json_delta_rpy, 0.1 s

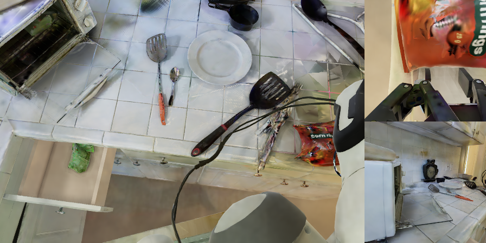R 229 -559 17, 0 3 -100, 98 -21 0, 42. Camera 150 -62 755, 33 -8 -94, -23 -97 0

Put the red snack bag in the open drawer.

{"arm": {"position": {"x": -0.5, "y": 1.6, "z": 0.4}, "rotation": {"roll": -0.1, "pitch": -0.1, "yaw": -0.7}, "grip": 0.49}}
